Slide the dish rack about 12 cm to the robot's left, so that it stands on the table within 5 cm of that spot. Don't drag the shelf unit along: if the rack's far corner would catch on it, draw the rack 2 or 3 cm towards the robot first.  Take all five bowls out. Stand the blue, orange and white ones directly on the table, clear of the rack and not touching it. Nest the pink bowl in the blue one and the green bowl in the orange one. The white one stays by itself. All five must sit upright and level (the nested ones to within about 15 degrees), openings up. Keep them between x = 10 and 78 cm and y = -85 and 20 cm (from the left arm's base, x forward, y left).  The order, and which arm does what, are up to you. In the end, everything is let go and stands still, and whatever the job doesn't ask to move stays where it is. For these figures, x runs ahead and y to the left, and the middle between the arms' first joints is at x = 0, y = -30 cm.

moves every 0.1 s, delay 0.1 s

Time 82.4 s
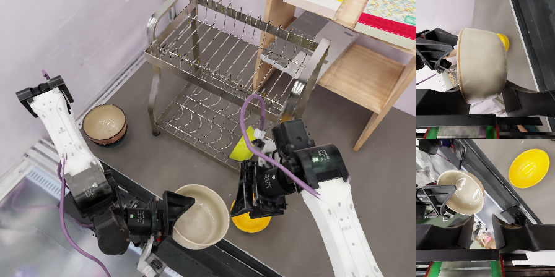C559 R517684312447584509585553505045 L490694315589544506456589491059

L497499510509496500490
L498499510509496500490
L498499510509496500490
L498499510508496500490
L498498509506496499490
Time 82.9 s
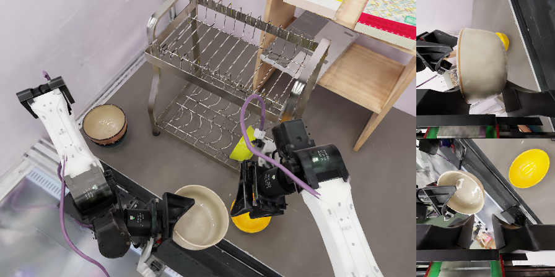C559 R517684312447584509585553505045 L489694316589545508455589495059

L499497507504497499490
L500497504502498499490
L500498502
hold
hold
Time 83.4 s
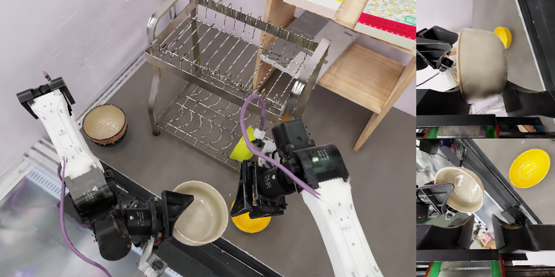C559 R517684312446584509584553505045 L489693317589544512456590497059

hold
hold
R495508501
R490516502
R485523503
R483528502500500500500
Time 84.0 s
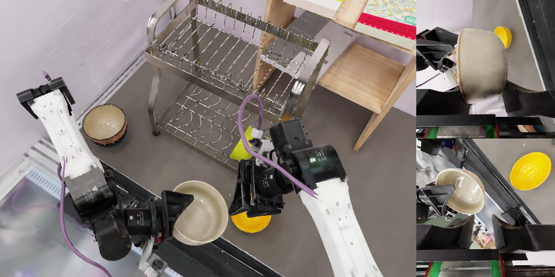C559 R515687312446583508584554507045 L489693317589544512456590497059

R484527504
R485526505502502500500
R491518505502503500500
R492516505503503499500
R494515505503503499500
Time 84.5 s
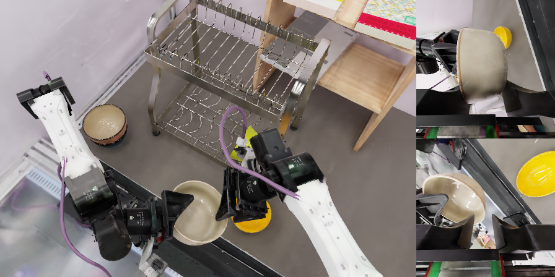C559 R509695313444582507583556506045 L489693317589544512456590497059

R493517503502502498500
R497514502502502498500
R498512502502502498500
R499512502502502497500
R499513501501502497500
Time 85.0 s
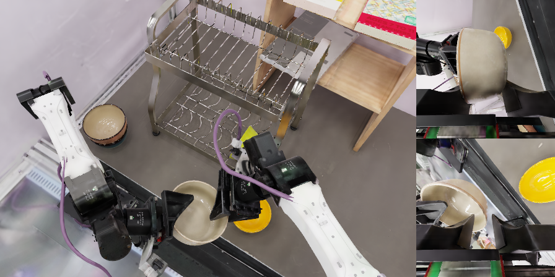C559 R506698314443582508582557507045 L489693317589544512456590497059

R499514500501502497500
R499515501501502497500
R500514501500502497500
R501511501501502497500
R502509501500502497500
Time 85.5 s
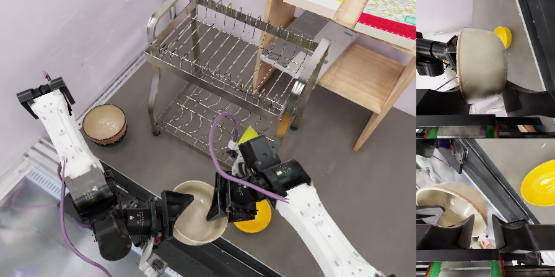C559 R504700314443581509582557507045 L489693317589544512456590497059

R503509499500502496460
R504509498500501496460
R504509498500501496467
R499502500500501500492
R499501501500502501493
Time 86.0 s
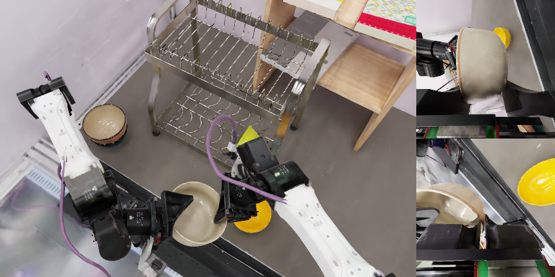C559 R505702314446584509584553508009 L489694317589545511455589496059

R499501501500502501493
hold
L501498500
L501498500
L501498501
